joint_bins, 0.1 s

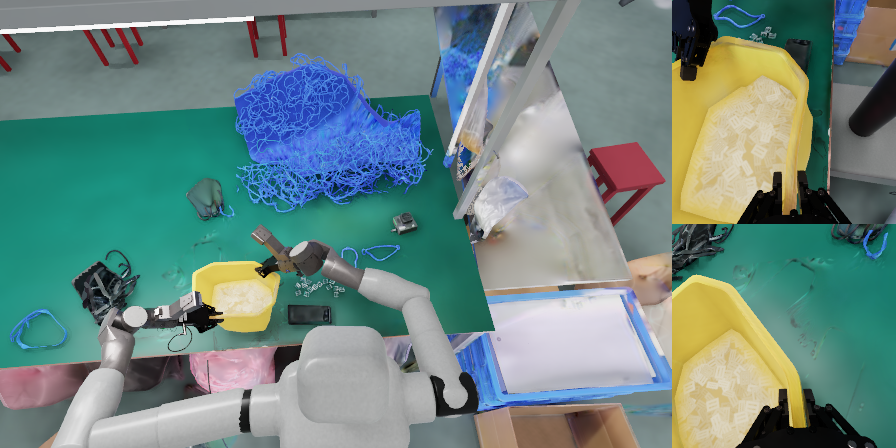R joints 62 0 -73 -70 80 49 -15, 460 237 152, 24 66 -71, 79 -56 -25, 15. L joints -53 101 81 -97 -49 -17 -65, 298 360 156, 15 -73 -67, -98 -19 -1, 15. Camera -81 15 1359, 50 -3 -87, -7 -100 0

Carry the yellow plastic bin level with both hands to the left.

128 125 126 133 126 125 131 0 129 127 130 131 128 125 129 0
